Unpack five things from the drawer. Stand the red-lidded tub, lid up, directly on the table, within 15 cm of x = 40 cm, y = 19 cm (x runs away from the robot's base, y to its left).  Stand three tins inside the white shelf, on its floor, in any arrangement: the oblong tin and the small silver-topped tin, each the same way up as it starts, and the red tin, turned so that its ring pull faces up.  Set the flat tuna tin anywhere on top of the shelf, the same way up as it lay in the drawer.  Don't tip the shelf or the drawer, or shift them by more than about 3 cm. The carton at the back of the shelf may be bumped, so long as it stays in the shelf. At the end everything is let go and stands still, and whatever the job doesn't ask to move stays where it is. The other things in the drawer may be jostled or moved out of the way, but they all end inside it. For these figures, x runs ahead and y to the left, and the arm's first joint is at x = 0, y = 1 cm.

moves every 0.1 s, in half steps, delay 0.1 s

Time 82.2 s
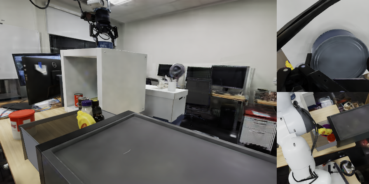C512 R454482439508600497584495554085e390445342

R484502499498496506490
R487502498
R489502498
R492502497
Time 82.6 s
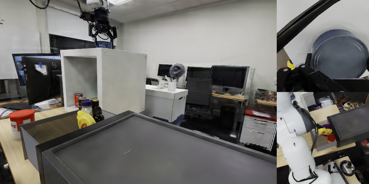C512 R453482439508600496584496554085e390445342

R494502498
R494502498
R496502499
R498504499
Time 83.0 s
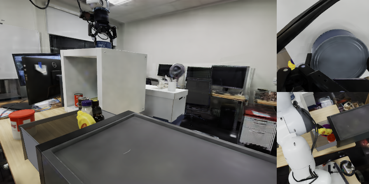C512 R452482439507600496584497555085e390445343

hold
hold
hold
R500504500500500500514
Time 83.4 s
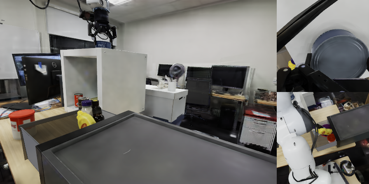C512 R452482439506600496583497555085e390445343

hold
R500502500
hold
R506474499
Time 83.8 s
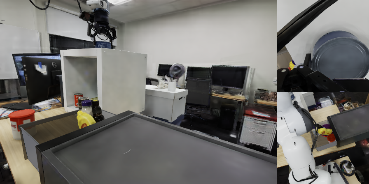C512 R451484439504600495583499556088e391445343

R504448498
R499420494504502498500
R494404494
R473416475514502504500
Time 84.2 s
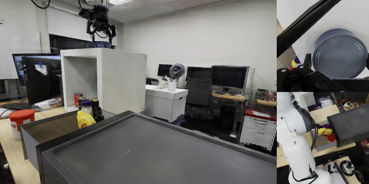C512 R449477438503600496583500555088e390445342

R455434456522500510500
R430452429529500517500
R415460400532502517500
R417474390527506511500
